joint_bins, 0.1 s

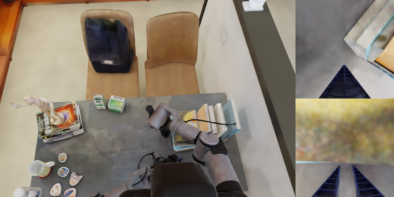R joints -71 -13 61 -50 -51 88 52, 411 -82 23, -1 -29 -96, -100 0 0, 29. L joints -13 20 -61 -107 4 39 -36, 245 -139 38, 42 -66 -63, 65 -27 71, 0. Camera 80 57 1268, 41 -2 -91, -6 -100 0

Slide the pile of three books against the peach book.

128 128 128 128 128 128 128 83 128 128 128 128 128 128 128 0
